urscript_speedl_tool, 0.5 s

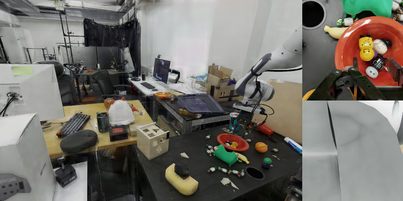R 542 499 771, -31 91 -27, -66 0 75, 49. Camera 603, 0 35 94, 100 -1 0

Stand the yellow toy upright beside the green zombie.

speedl(in_tool([-0.012, 0.002, 0.088, -0.03, 0.02, -0.05]), a=5)
rq_move(108)
